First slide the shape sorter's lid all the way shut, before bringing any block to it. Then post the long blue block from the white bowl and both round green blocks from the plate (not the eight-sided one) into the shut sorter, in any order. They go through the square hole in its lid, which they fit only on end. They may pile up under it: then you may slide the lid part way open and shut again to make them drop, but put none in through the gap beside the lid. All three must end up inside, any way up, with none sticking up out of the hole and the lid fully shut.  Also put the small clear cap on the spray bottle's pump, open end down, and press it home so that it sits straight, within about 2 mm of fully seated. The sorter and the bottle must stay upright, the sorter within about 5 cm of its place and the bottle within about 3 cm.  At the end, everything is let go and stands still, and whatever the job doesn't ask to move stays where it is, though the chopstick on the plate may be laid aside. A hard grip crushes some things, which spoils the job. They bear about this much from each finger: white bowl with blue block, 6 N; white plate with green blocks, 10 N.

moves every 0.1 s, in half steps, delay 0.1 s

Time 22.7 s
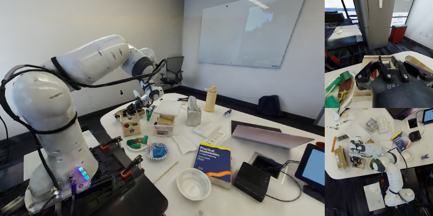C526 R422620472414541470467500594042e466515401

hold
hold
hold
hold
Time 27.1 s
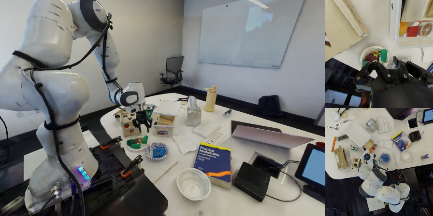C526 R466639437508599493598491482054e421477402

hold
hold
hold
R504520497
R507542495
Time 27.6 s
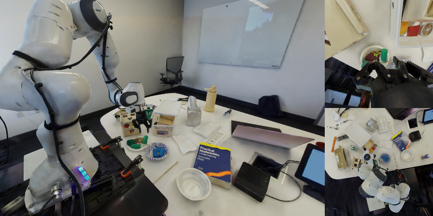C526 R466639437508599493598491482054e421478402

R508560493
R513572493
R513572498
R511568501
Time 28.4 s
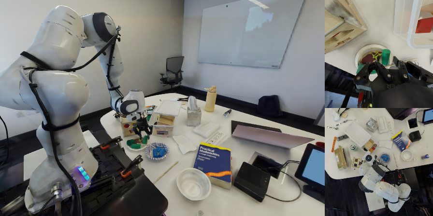C526 R466651434508599493598491482054e426486408

R504508509
R503506504
R501506498
R499504497
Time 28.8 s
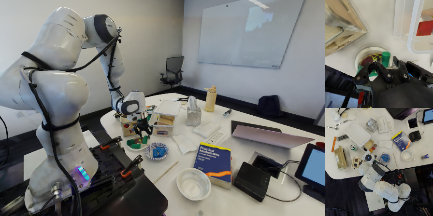C526 R467652436508599493598491482054e427487408

hold
hold
hold
hold
R500498500499500502460
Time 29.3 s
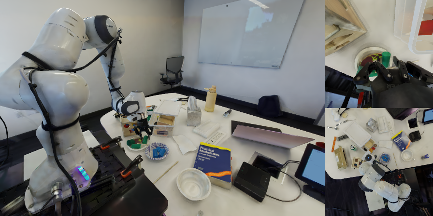C526 R467652435508599493598491482054e427488408

R500498500499500502460
R498498499499500502460
R499498497499500502460
R499498497497500501470
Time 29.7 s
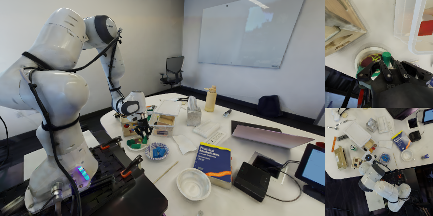C526 R467652436508599493598491482030e427488408

R499498497497500501471
R499498497499500502471
R499498497499500502471
hold
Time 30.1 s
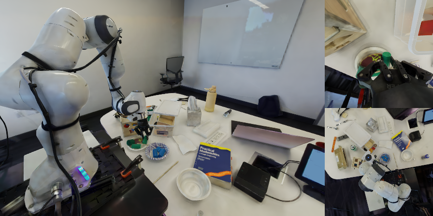C526 R467652436507599493598492482029e427488408

hold
hold
hold
hold
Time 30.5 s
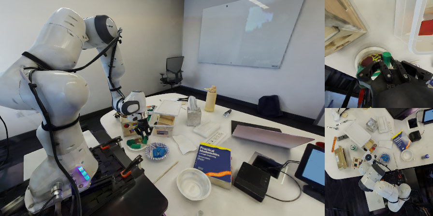C526 R467652435507599493598492482029e427488408

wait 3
R493468496498498499490
R486440492498494499490
R474402502497478498490
R459372512492460498490
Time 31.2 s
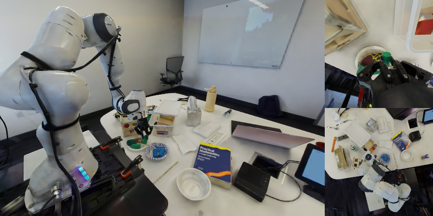C526 R467651435506599492598492483029e426487408

R443358528490442497490
R432354540490428497490
R424360549497422498490
R425368552500420500490
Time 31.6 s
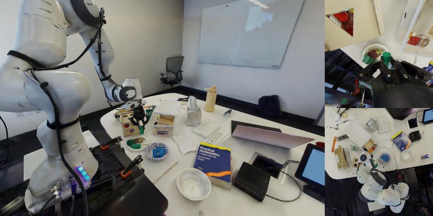C526 R462633440510599489599491508029e415474400

R425380557512424507490
R427386562521428512490
R426400567533438523490
R423410572544446532490
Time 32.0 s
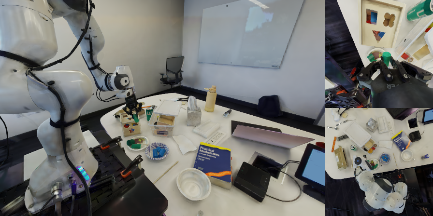C526 R450616450510599496589493546029e411463387

R433432568550462537490
R456452551543476531490
R467468543539484529490
R473480536531490522490
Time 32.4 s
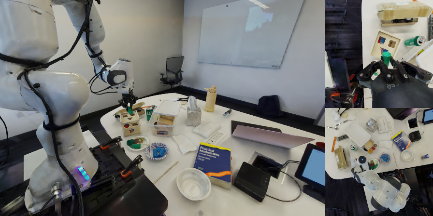C526 R438605460489598518577497564029e420456378

R469490543536494527490
R472494542530498524490
R461498554539500538490
R456506563549504548490
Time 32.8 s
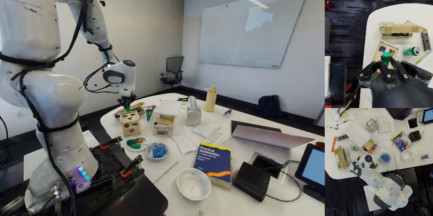C526 R432601465472589535574497567029e426456376

R457516570557508557490
R469546563555510553490
R479576555547512547490
R489596537527510529490
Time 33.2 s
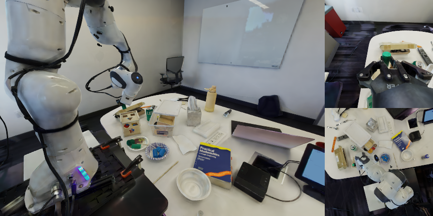C526 R424599473450564559575498566029e434460379

R491606525512506516490
R493586517501504507490
R493558512497502505490
R496536507495504502490
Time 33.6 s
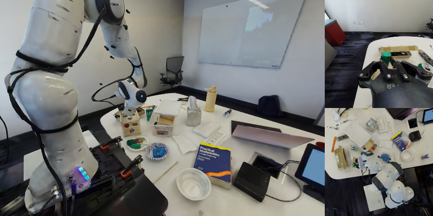C526 R423610476446551566577498564029e443469387

R499526502495504502490
R499524497493504501490
R497526494492504502490
R497526494492502502490
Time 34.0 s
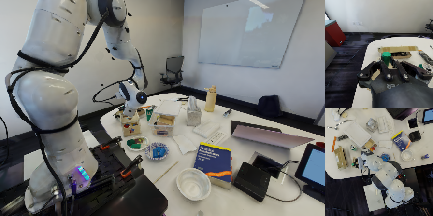C526 R424610477446551567577497564029e444470389

R496522495493502501490
R498516499494502499490
R500508500
hold
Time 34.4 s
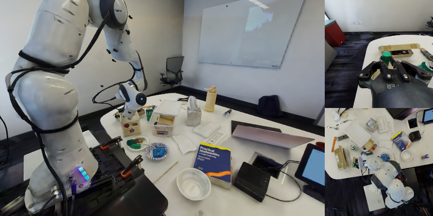C526 R423613476446552567577499563029e445472390

hold
R503496499
R503496499
R501496498
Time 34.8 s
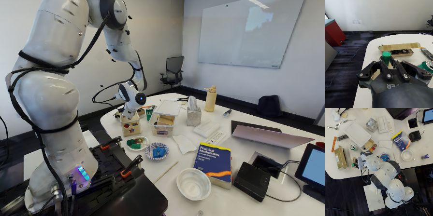C526 R423614477447553566578500563029e444472391

R501496498
R499496497
R499496497
R499496497
R499496497
R499496497
R499496497
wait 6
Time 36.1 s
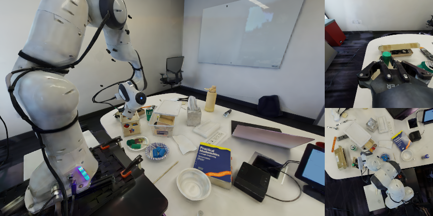C526 R423613477447553566578500563029e444472390

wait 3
R498502503
R496504503
R495510504
R495518504
R495520504
R496524503
R498524503
R498522503
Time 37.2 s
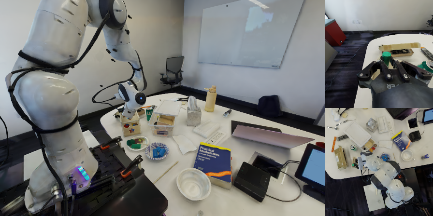C526 R423614476447553566578500563029e444472390

R499520506
R501518507
R501516507
R501516507
R501516507
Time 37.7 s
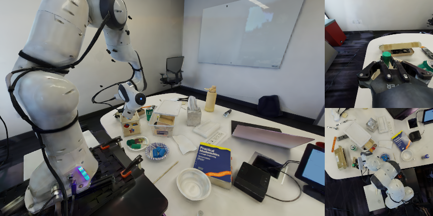C526 R422615476447553566578501563029e444472391

R502512508
R502508508
R502504505
hold
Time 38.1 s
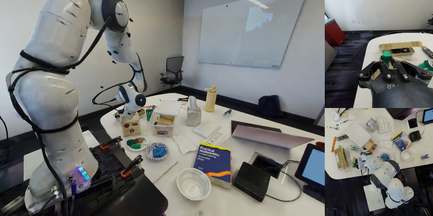C526 R422617476447553566578500563029e445474392

hold
R500496500
R500496500
R498496499
R498496499
R498496499
R499496497
R501496498
R501496498
R499496497
R498496499
R498496499
R498496499
hold
R500502500
R500508500
R500508500
R498512499
R498516499
R498518499
R497520498
R497520496
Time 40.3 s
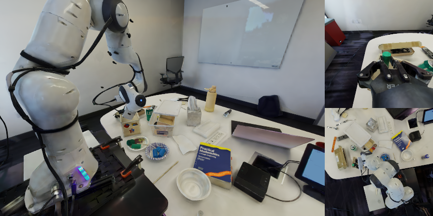C526 R423617477447553566578500563029e445474393

R497520496
R499518497500498500514
R498516499500498500513
R498514499502498501513
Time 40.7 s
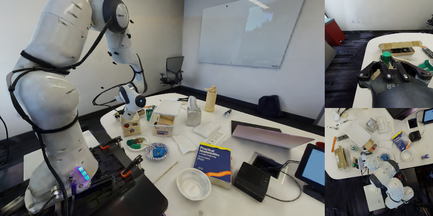C526 R423618477447553566578500563032e445475393

R498514499500498500506
R498514499
R498514499
R499512502
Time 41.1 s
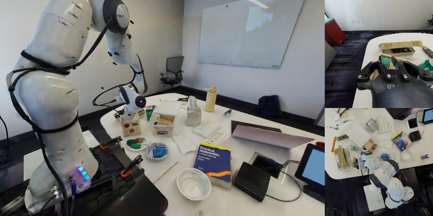C526 R422618476447553566578500563042e445475393

R500508504
R502504505
R503500504
hold
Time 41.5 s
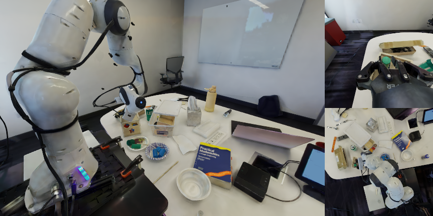C526 R422620476447553566578500563042e445476394

hold
hold
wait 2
R512480482
R528462465497500498500
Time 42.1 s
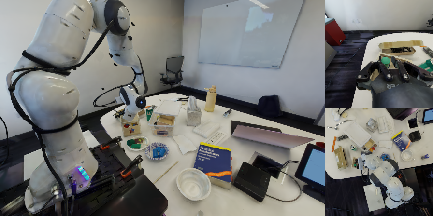C526 R422620477447553566578500563042e445476394

R540448453478502486460
R545432447463504472460
R540432456444506457462
R526436469438506452471
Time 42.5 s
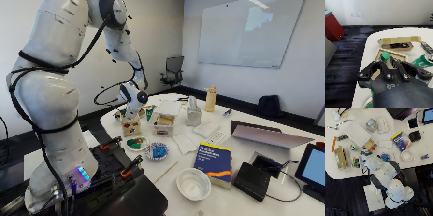C526 R429618472451564559577500563029e442471390

R511444483450508458471
R508462486458510465471
R513478484464512471490
R523492483463514472490
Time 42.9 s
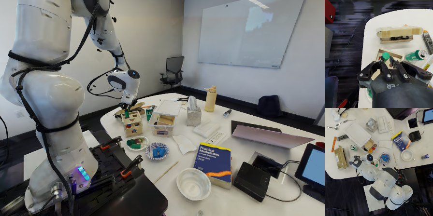C526 R431611471468586540578500563029e430463386

R526492487461516471490
R523496497460520473490
R520496502463522472490
R517504510457528471490
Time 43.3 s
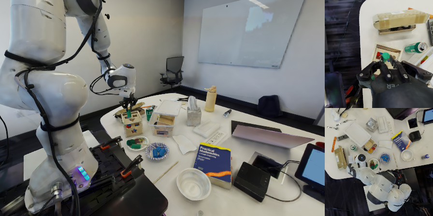C526 R434611471483596522581501559029e422463388

R517506514465526476490
R522534539470536481490
R525562558474546485490
R525580553481540489490
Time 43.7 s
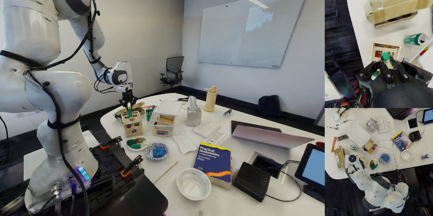C526 R436612473496600506588501547029e412466391

R523586545488528493490
R520572525491516495490
R517554510495510497490
R511536501496506500479
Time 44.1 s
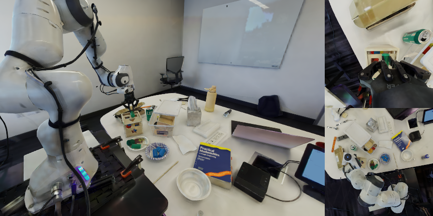C526 R437619479500600502594499535021e409473399

R512538491496506500480
R513540489494506499482
R513540489494506499482
R513540489494504499483
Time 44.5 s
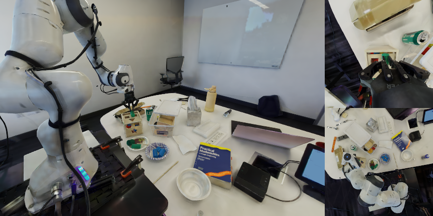C526 R437618481500600503594499535015e408474399

R510540483493504501488e499526522
R507542479493504501500
R503542479493504501500
R499542481493502501500
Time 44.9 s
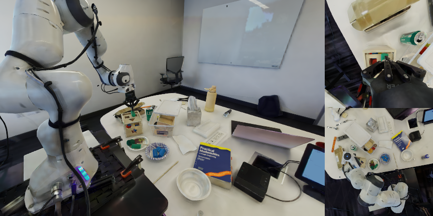C526 R439618482500600503594498534000e409474399

R497542480493502501500
R497542480493502501500
R497532480493502501500
R496522482493502501500
R497520477480504498540
R497518473468504496540
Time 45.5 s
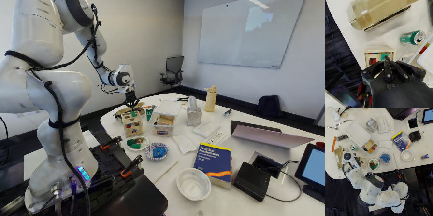C526 R439618481501600502594498534002e408474399

R497520473459504491540
R498520483457504490537
R500516496471504491528
R504512505483504493518
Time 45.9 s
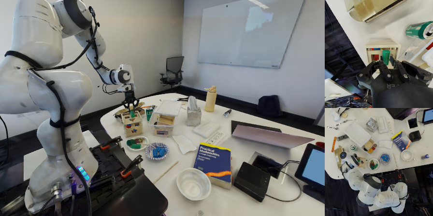C526 R438619476503599484594502533036e405477401

R506508506491504495509
R503504502495504497500
hold
hold
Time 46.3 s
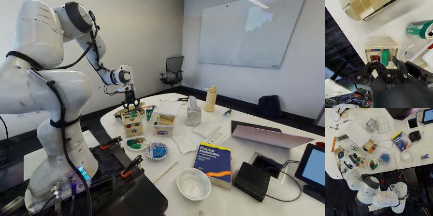C526 R439620477505598480595501533050e404480403

hold
hold
hold
hold
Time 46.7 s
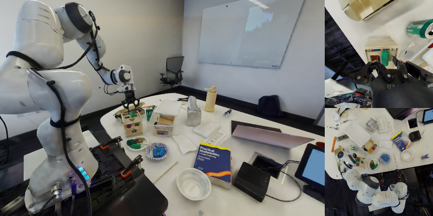C526 R439620477506598479595501531050e404481404

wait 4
R500506500503496502500
R499512497506494501500
R499514497506494501500
R498518495506494501500
R498514495506494501500
R497510496506494501500
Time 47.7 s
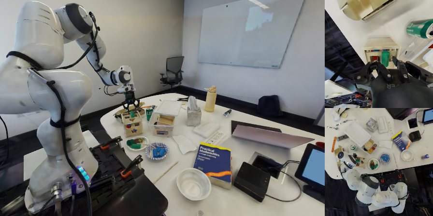C526 R439621477506598479595501532050e404481404

R499506497505494503460
R497504498505494503460
R497504498505494503460
R497504498505494503463
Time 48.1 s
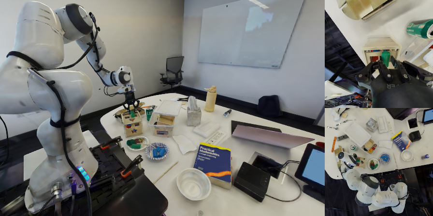C526 R439622477507598480595500532033e403481404

R497504496503496502471
R497504496503498502471
R497504496503498502471
R497504496
R497504496
R497504496
R497504496
R497504496
R497504496
R497504496
R497504496
R502480480
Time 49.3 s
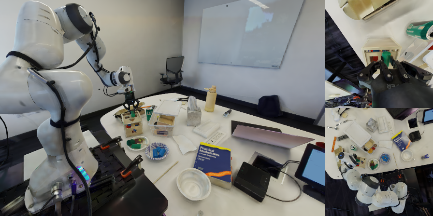C526 R439622477507598481594500534029e403481404

R507456467
R521458418
R533460372
R539472332501496503490
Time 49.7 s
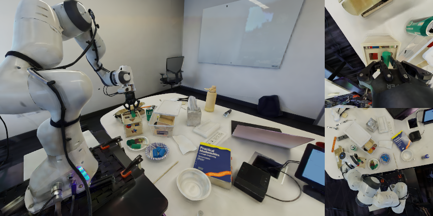C526 R440621474507598481594500534029e404479402

R541480308
R533494317
R526506334503496504490
R510520391503496504490
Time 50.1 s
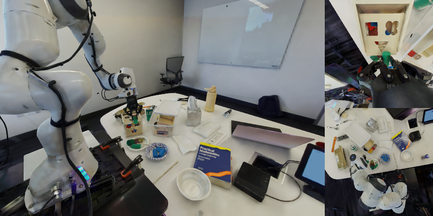C526 R449621451508598480594500534029e407469394

R498530442504498505490
R487522495
R482514529505500503490
R481506547
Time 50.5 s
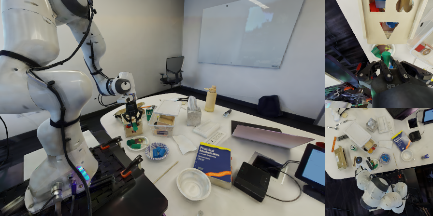C526 R450625437507598480593500536029e409467392

R481504558
R481504558
R482506554499506502490
R484506537499506502490
